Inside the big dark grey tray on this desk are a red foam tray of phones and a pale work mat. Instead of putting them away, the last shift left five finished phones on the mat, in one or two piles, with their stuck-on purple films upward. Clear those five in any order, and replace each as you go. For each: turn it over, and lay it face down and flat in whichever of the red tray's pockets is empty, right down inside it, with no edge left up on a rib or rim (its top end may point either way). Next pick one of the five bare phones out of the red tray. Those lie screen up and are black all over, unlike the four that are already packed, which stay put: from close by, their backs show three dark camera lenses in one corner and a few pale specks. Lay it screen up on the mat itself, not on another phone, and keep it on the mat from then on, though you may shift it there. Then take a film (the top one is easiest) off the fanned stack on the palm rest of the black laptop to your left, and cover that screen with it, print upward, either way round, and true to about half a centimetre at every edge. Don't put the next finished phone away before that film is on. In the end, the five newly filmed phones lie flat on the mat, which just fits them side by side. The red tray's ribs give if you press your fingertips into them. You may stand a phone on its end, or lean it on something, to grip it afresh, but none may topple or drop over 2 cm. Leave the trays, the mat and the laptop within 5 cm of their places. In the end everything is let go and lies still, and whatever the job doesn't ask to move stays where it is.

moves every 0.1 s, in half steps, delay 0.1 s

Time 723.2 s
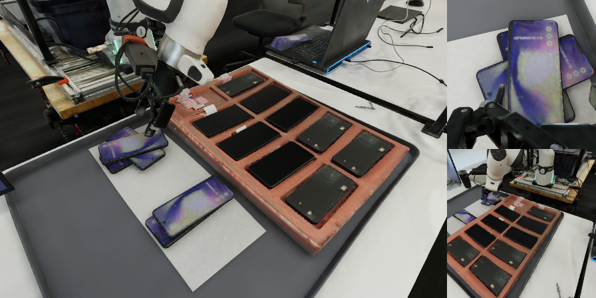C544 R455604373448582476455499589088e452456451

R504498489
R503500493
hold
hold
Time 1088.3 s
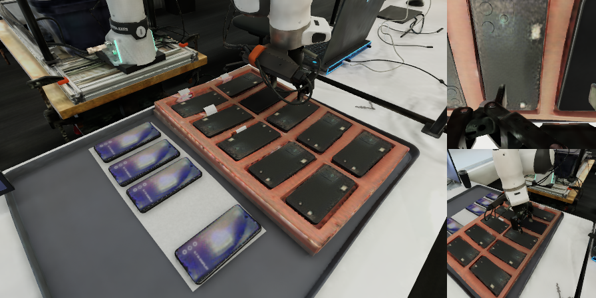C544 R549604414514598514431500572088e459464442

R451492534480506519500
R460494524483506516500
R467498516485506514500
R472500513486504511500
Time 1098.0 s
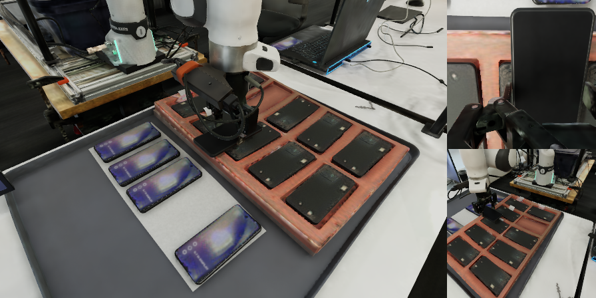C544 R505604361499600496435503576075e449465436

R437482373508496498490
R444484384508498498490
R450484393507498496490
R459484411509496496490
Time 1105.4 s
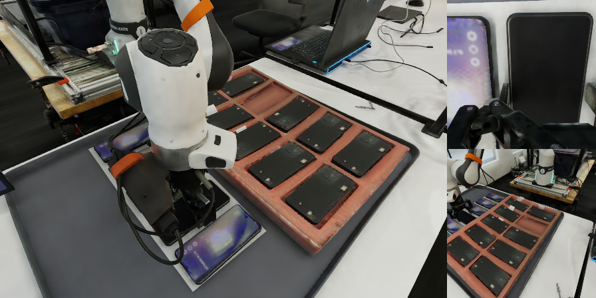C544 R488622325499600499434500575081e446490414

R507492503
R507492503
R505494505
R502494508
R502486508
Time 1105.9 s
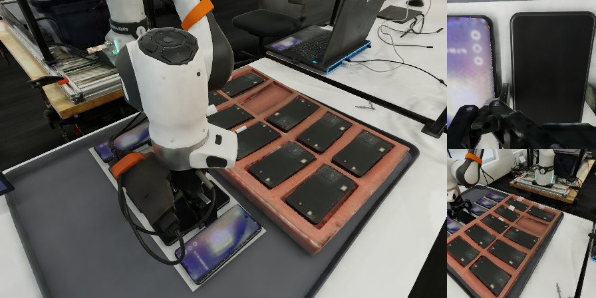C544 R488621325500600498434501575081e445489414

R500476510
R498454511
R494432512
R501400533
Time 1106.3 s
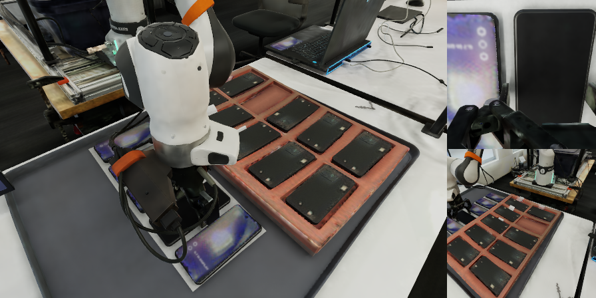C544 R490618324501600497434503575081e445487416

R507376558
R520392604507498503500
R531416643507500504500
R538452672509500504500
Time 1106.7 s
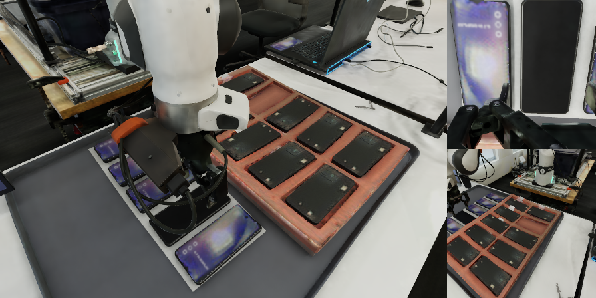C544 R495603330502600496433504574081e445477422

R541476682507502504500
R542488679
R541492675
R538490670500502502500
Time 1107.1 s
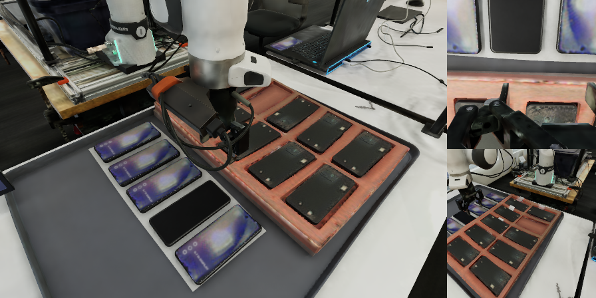C544 R505601355501600499432501573081e447467432

R537486666
R538484662
R537482660
R539482657
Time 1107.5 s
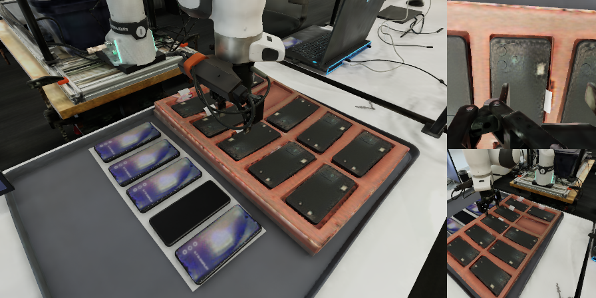C544 R514602379501600500431501573081e449460442

R541484657499502502500
R540484655
R541484651
R541484649
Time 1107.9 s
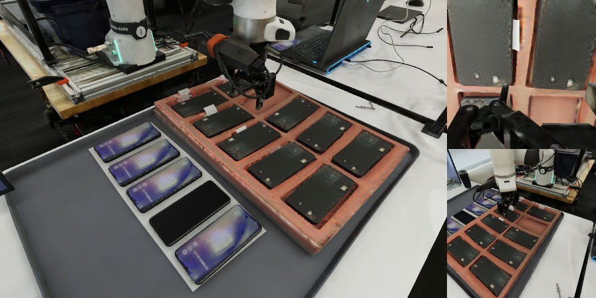C544 R523601403500600500431500572081e452456451

R543484646498502500500
R542486644
R544486642
R545486641
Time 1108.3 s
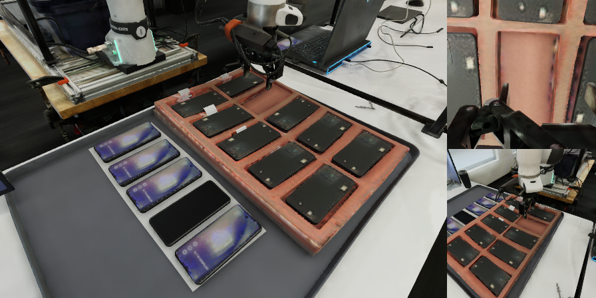C544 R532601426500600501430500571081e455454458

R547486641498502500500
R547488639
R548488637
R548490635
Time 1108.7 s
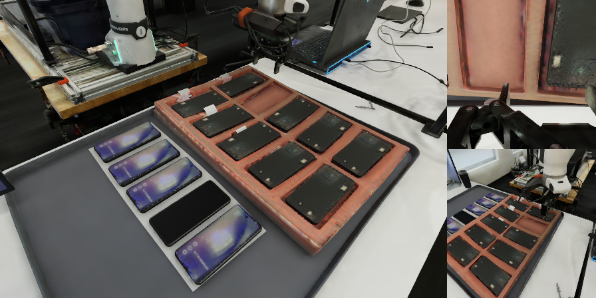C544 R541600449501600502430499571081e458453464

R550490634496500501500
R556492633
R562492633
R566496634
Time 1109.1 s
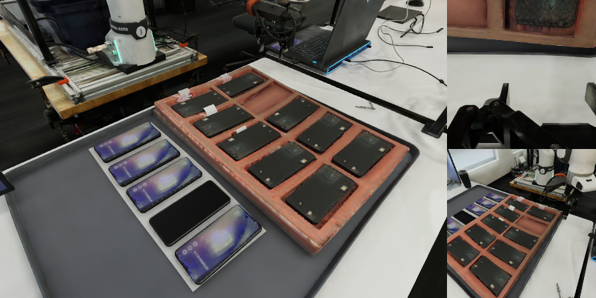C544 R548598472502600501429501570081e462454470

R568500634
R568502634497500507500
R570504632497500507500
R572506633497500507500
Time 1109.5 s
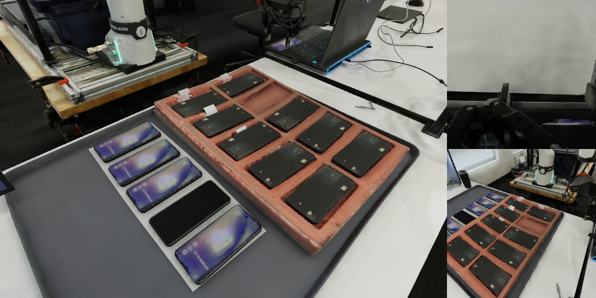C544 R557597494503600501428501570081e468457474

R574506633497502507500
R575508628497502507500
R575508626496502507500
R568510607496502507500e568554544
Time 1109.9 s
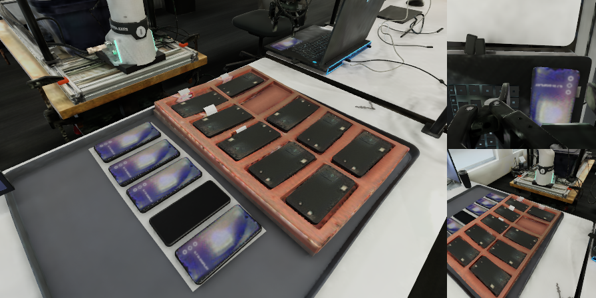C544 R567597516503600502428501569081e476462478

R562510590495502505500
R549512560495502505500
R538510538493502506500
R526510512493502506500
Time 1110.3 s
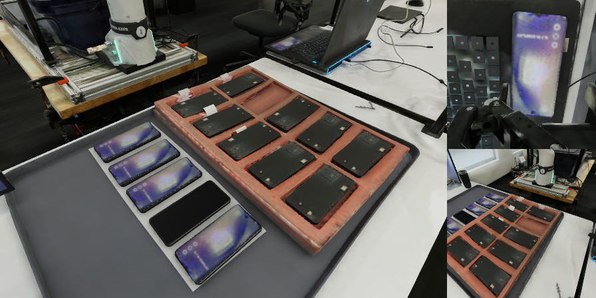C544 R573597530502600503428499569081e482467483

R518508498493502506500
R512508489493502504500
R507506486493502504500
R506506488493502504500
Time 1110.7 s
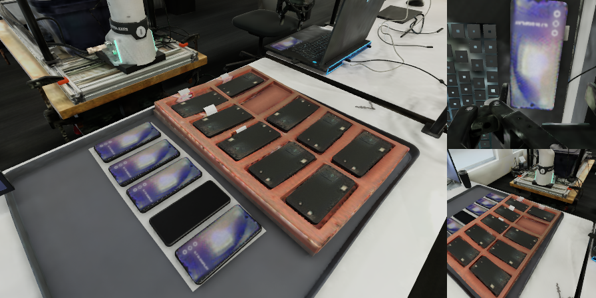C544 R575598531502600503428499569081e484469483

R506504488493502504500
R504504493493502504500
R503504497
hold
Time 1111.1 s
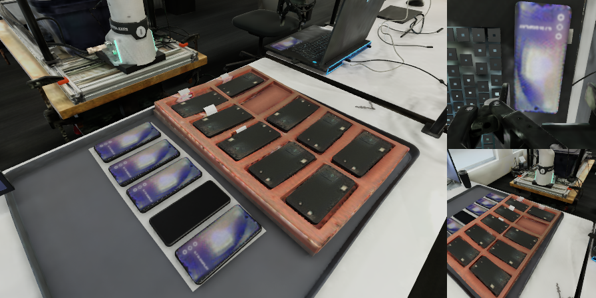C544 R575598530500600500428500570081e485469484

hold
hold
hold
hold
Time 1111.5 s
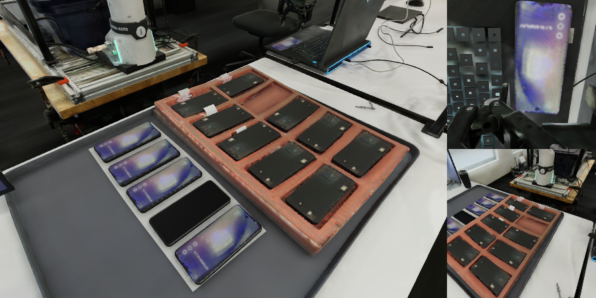C544 R576599530500600499429500570081e486470485

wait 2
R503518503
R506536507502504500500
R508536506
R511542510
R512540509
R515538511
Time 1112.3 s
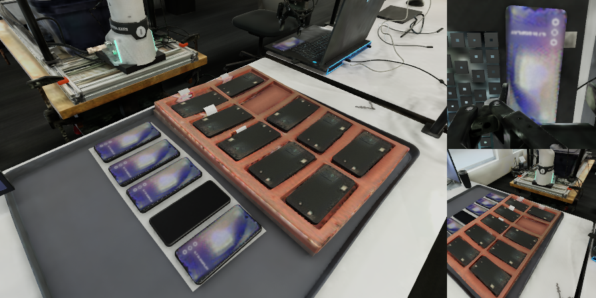C544 R575604530498600499430499571081e488473485

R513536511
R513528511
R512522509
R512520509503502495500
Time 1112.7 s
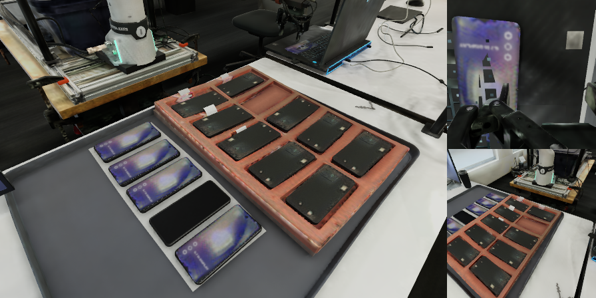C544 R575609530498600499430499571081e490475485

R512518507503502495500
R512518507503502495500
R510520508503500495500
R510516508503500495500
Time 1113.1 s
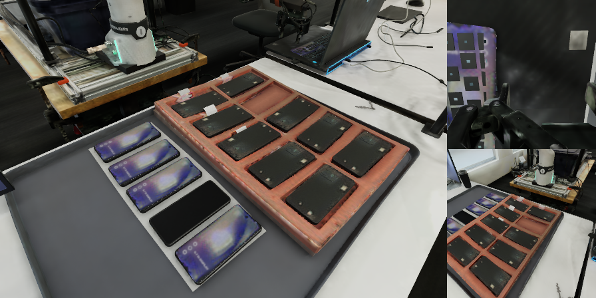C544 R576611530498600498430499572081e491477486

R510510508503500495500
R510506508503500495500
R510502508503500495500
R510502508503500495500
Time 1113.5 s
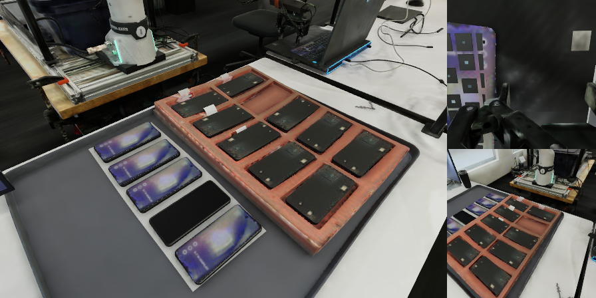C544 R576612530498600498430499571081e492478486

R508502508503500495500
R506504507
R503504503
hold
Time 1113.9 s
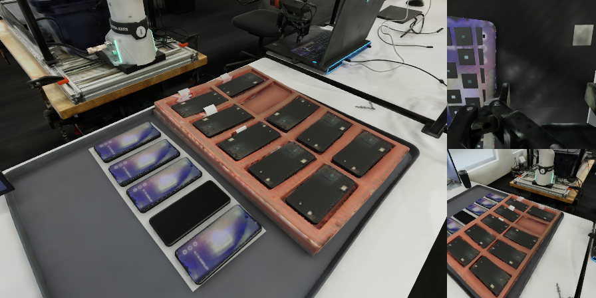C544 R577612531499600499430500571081e492478486

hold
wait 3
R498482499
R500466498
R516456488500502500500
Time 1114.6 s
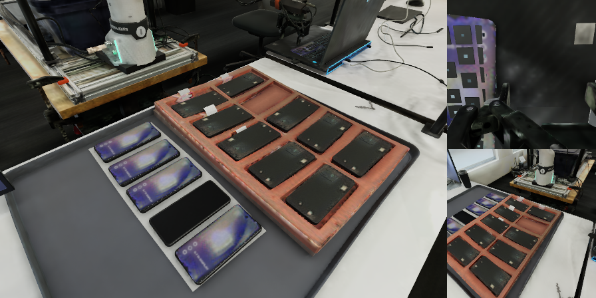C544 R577612531500600500430500571081e492478486

R530450479500504500500
R547458464500506502500
R556472452501508504500
R564484448501508506500
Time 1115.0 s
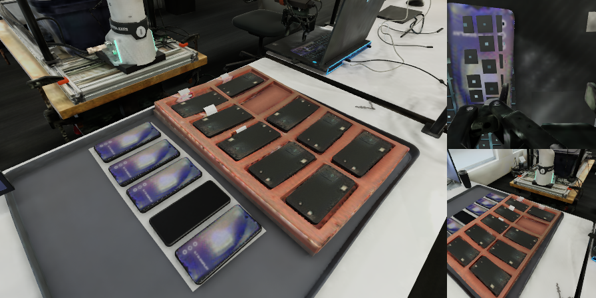C544 R584606528503600499432503573081e492478485

R563496452504506507500
R550504468504504509500
R542512478506502509500
R533514484506500509500
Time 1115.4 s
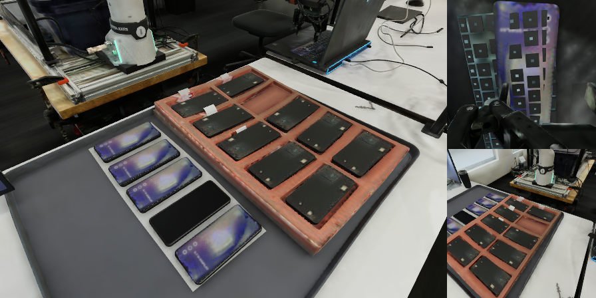C544 R593606521504600497436505576081e494481484

R528514487506500509500
R517516492506498509500
R509518496506498509500
R502520500506496509500
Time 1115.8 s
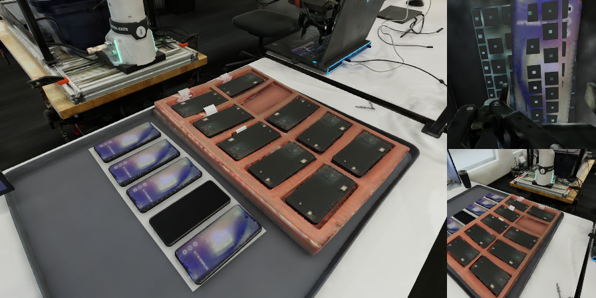C544 R597608519504600498437504577081e496485483

R500516500504496509500
R498514500504496507500
R498512500504496507500
R498512500504496507500
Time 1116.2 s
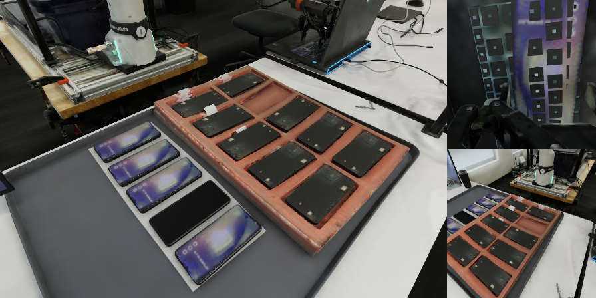C544 R597611519503600498437503577081e497487483

R498512500504496507500
R500510500503496505500
R500506500503496505500
R500502502503496505500
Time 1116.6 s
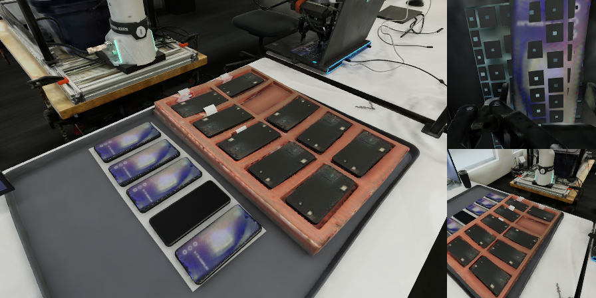C544 R597612519502600498437502577081e498488483

R500500502503496505500
R500498502503496505500
R500498502503496505500
R499500502503496505500
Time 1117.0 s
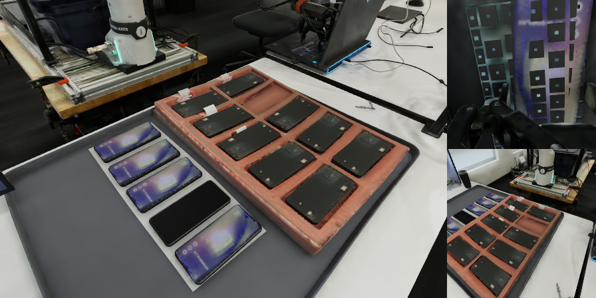C544 R597612519502600499436502577081e498488483

hold
hold
hold
hold
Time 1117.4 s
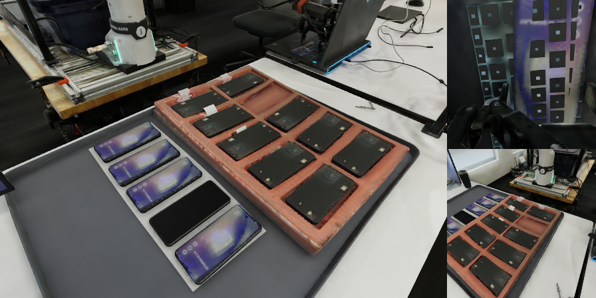C544 R597613519500600500435500576081e498489483

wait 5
R498498500500500502500
R498498500503498503500
hold
hold
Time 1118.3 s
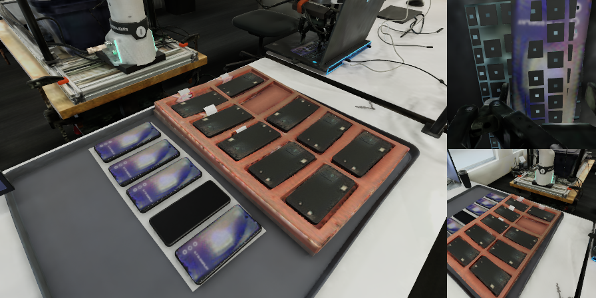C544 R596612519499600500435499576081e498489483

hold
hold
hold
hold
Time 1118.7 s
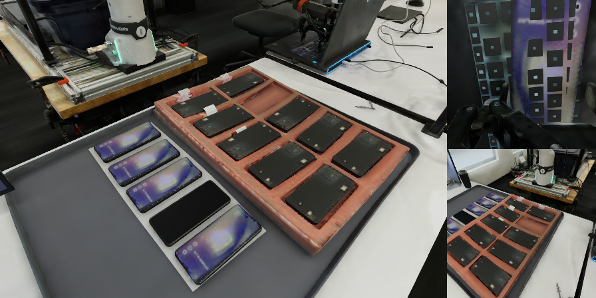C544 R597612519498600501434498575081e499489483

hold
hold
hold
hold
